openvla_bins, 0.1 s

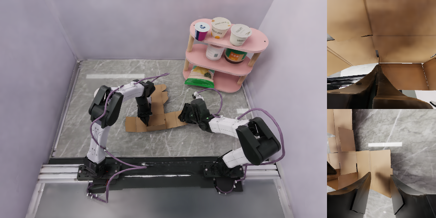R 110 43 1015, -38 -21 90, 89 17 41, 42. L -94 82 1018, 12 71 70, 99 -11 -6, 1. Camera 949, 3 -51 -86

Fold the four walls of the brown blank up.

128 129 130 128 128 128 118 130 126 128 129 123 132 0
